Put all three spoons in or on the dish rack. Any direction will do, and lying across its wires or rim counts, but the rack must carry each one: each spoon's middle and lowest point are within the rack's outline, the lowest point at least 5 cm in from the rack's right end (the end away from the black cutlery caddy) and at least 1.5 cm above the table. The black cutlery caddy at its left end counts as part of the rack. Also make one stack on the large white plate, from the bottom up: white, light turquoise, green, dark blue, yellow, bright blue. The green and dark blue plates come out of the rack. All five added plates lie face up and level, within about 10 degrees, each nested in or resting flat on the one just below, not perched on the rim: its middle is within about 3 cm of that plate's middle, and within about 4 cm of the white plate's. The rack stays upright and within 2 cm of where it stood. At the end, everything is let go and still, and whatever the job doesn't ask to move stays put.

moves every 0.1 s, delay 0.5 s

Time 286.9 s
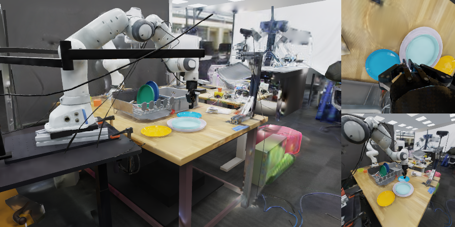C517 R530600613501598483455485412016e454477549

R432448510509505476500
R440456512508504479505
R448464513508504481505
R457470515508503483500
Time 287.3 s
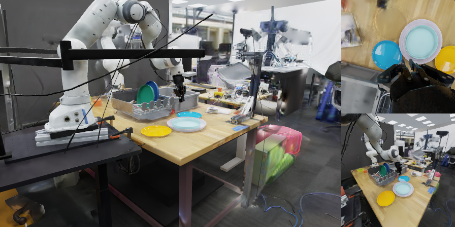C517 R512589619522597491451503413025e441458547

R474479512506502488500
R477481515508502489500
R477481518510502488500
R478482519510501489500
